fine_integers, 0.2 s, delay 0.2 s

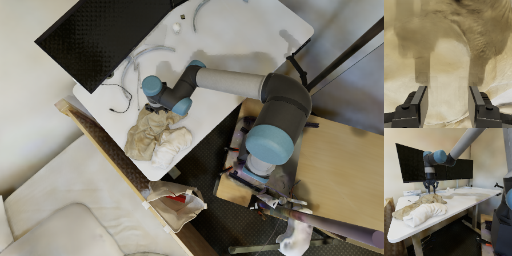R 544 14 121, 0 1 -100, -92 -39 0, 34. Camera 296 306 1138, 7 -24 -97, -95 -30 0
54357,1363,12071,-26138,17319,56,3363

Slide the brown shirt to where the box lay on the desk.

54185,1426,10773,-26122,17328,103,3383
